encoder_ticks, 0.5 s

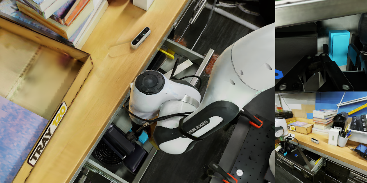R joints 1 15 17 -140 0 157 24, 471 171 217, 1 10 -100, 14 99 10, 37. Camera 316 446 1300, 20 -34 -92, -86 -51 0
2055,2217,2242,458,2051,3837,2321,37

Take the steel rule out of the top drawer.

2026,2100,2268,456,2112,3724,2267,37
